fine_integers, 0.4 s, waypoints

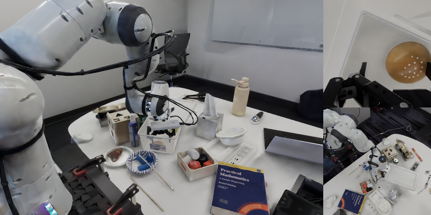R 579 149 22, 1 1 -100, -80 60 0, 88. Camera -17 -461 649, 63 64 -44, 70 -71 -2
57940,14876,2235,-14046,27991,50,8788

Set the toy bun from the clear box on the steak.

56133,15837,857,-15851,27141,-19,8771
